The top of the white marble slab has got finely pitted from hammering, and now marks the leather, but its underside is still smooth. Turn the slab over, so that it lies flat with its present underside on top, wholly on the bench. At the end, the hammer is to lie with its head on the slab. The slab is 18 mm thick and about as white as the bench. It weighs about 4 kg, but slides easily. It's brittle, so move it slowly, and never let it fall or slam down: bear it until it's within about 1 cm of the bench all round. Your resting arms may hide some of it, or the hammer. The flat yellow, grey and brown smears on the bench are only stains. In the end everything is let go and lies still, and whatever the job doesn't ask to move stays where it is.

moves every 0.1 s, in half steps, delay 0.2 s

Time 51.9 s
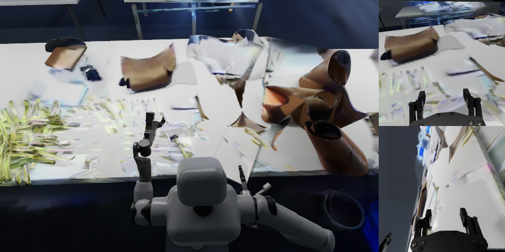C557 R574801363500515599530594486055e625743263 L448763434512528595599500487072e437786304

R504500449508514517500e447510419
R510502449508516517500
R507494439515520523500
R507504451508516517500
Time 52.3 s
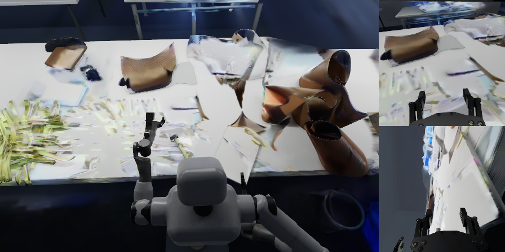C557 R574800353507506600516598492055e616745250 L448763434512528595599500487072e437786304

R506524461508512513495
R506540461512512515495
R506542465508512513500
R502542486505506506500e449526480
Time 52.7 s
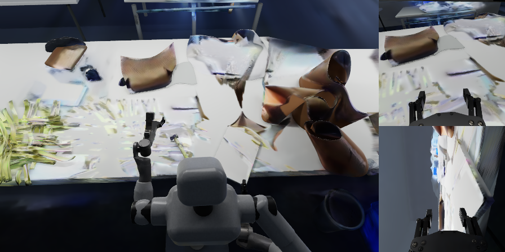C557 R575805343516501599503600498050e607747242 L448763434512528595599500487072e437786304

R500542498e454528487
R506540501
R505528506
R503518506
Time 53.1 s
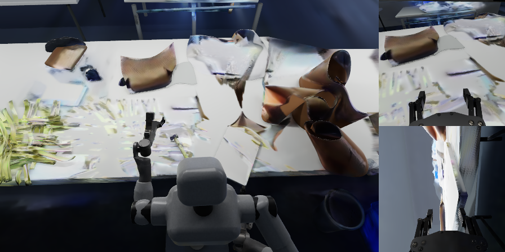C557 R575814340518501598500600499050e599752239 L448763434512528595599500487072e437786304

R503514506e475514497
R500512504e473512493
R504512504
R503510506
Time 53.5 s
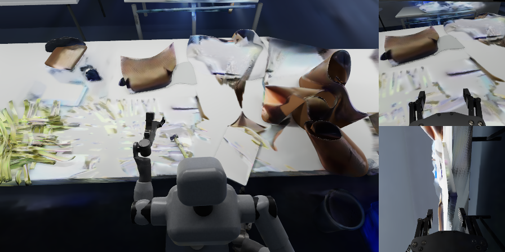C557 R575818340518501598500600499050e595755239 L448763434512528595599500487072e437786304

R503508508
R503508506
R503506506
R501500506e481504494
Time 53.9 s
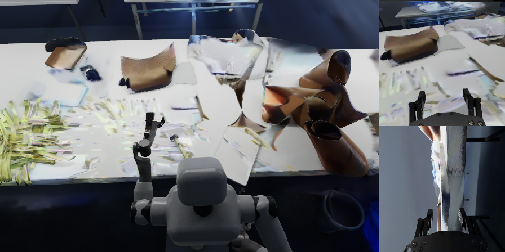C557 R576822340518501598501600499050e593757239 L448763434512528595599500487072e437786304

R501494506e483502494
R504496502
R504496502
R502496502
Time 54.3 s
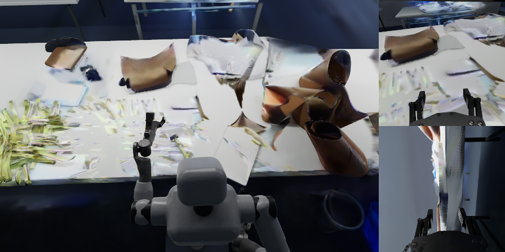C557 R575822341518500598501600499050e591758239 L448763434512528595599500487072e437786304

R500494502
R500496502
hold
hold
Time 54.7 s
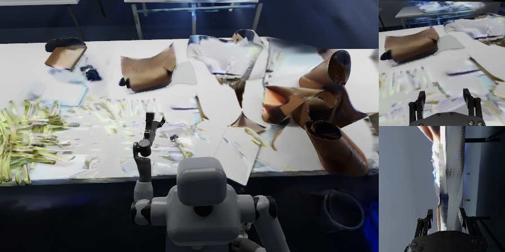C557 R576822341519500598500600500050e591758239 L448763434512528595599500487072e437786304

hold
R502500518500504500500
R506498534
R507496545500504502500
R509498545
R509498545
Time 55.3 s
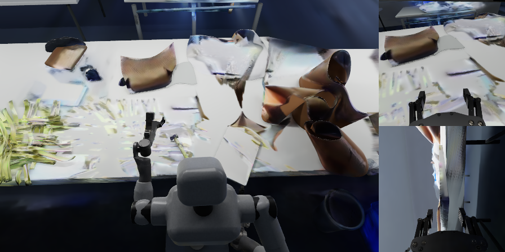C557 R577822346521501598500600499050e591760240 L448763434512528595599500487072e437786304

R509498541
R505496528e493510507
R505498524e492508505
R507500523
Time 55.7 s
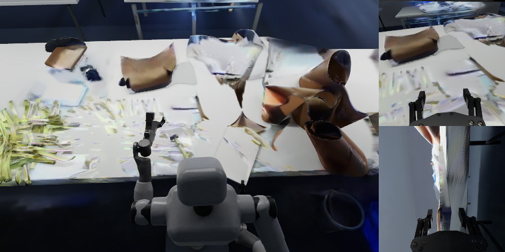C557 R578822353521500598500600500050e591762243 L448763434512528595599500487072e437786304

R504500520
R503500510502500500460
R500500502500500500460
R500500500500500500462
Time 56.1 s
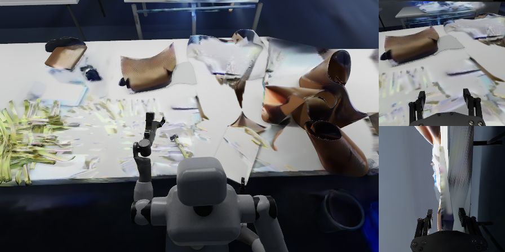C557 R579821356522500598500600500038e590763244 L448763434512528595599500487072e437786304

R500500500500500500481
R500500500500500500483
R500500500500500500483
R500500500500500500483
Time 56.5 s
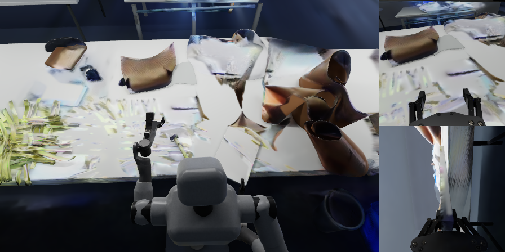C557 R579822356522500598500600500018e591763244 L448763434512528595599500487072e437786304

R500496500
R500490500498500500490
R500484502496500500490
R500476502496500498490
R500472502
R496466504502498498490
R497470506
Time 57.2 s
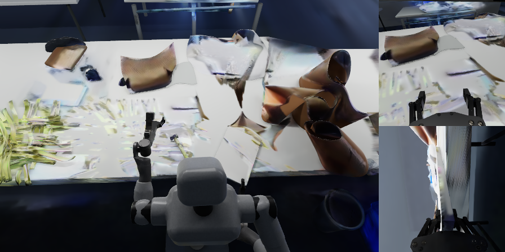C557 R579821355522506597500600494020e592761243 L448763434512528595599500487072e437786304

R495474507
R495476509506500499490
R495476509506500499490
R497478508508498499490
